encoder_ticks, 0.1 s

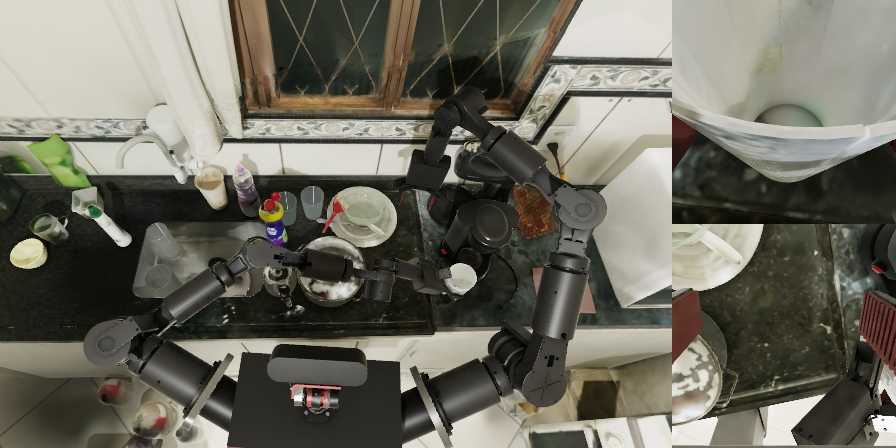R joints 41 56 -30 -57 133 93 54, 491 -239 443, -1 0 -100, -18 -98 0, 84. L joints -18 112 15 -47 -97 23 -25, 325 -404 253, 13 -73 -67, -98 -18 0, 76. Camera -131 -18 1432, 48 1 -88, 5 -100 2
2513,2689,1705,1399,3559,3106,2657,84,1848,3324,2215,1511,949,2311,1765,76

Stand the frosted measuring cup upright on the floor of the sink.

2513,2689,1705,1399,3559,3106,2657,85,1848,3323,2215,1509,949,2311,1765,73
